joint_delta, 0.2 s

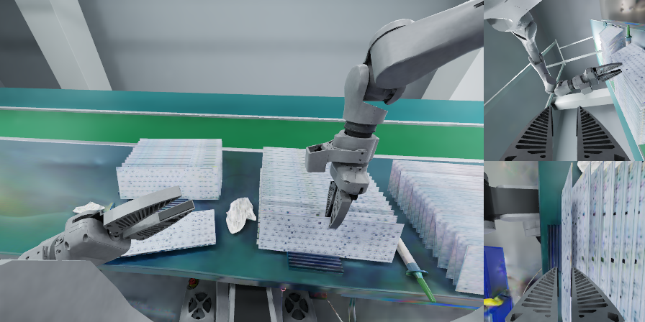R joints 50 -47 -143 -126 65 -54 44, 92 -211 139, -17 2 -99, 98 -11 -17, 24. L joints 139 39 -36 -124 81 -59 58, -11 131 320, 34 -89 30, 33 -18 -93, 45. Base. Camera -235 26 568, 81 0 -59, 0 -100 0

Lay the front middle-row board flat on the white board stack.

R503491500482508492489476 L500500500500500500500499 B500500500
